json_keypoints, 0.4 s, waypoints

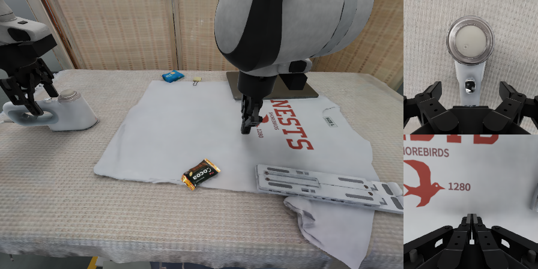R 443 -129 42, 1 0 -100, -100 1 -1, 1. L 502 408 79, -1 0 -100, -98 -18 1, 85. Camera 91 -20 340, 74 1 -68, 1 -100 -1
{"right": {"points": [441.9, -130.0, 161.8, 453.4, -129.5, 41.9, 432.1, -129.3, 41.8]}, "left": {"points": [503.3, 408.2, 198.7, 450.7, 398.7, 79.1, 554.0, 417.1, 78.3]}}

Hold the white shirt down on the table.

{"right": {"points": [442.8, -130.2, 143.2, 453.5, -129.7, 23.3, 433.4, -129.4, 23.2]}, "left": {"points": [504.3, 406.8, 189.9, 452.3, 397.2, 70.1, 555.6, 415.5, 69.7]}}
